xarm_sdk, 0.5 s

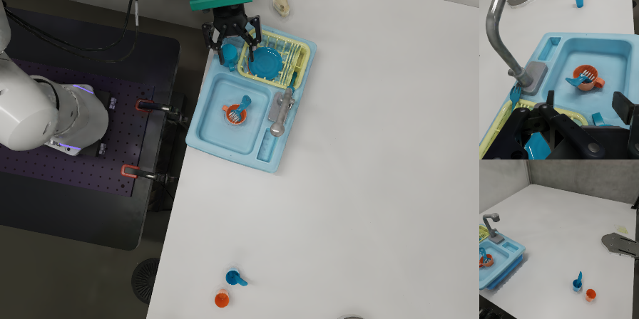R 369 225 188, 31 -75 -58, -95 -21 -24, 75. Camera 434 -72 1053, -1 6 -100, 98 20 0
arm.set_servo_cartesian([369.1, 224.8, 187.9, -157.6, -51.3, -95.2])
arm.set_gripper_position(723)

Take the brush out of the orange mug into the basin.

arm.set_servo_cartesian([388.8, 170.2, 180.8, -164.6, -8.9, -111.1])
arm.set_gripper_position(504)
